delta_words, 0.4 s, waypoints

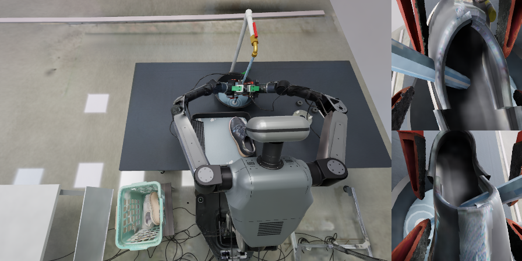R 324 964 656, -74 58 34, -2 -53 85, 61. L 274 976 663, 73 61 32, -5 52 -86, 91. Camera 1166, 0 93 36, 100 0 0

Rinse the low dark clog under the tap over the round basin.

R up 4 away 1 tipaway 0 close 40 L left 12 up 6 near 2 ccw 1 tipleft 1 open 1
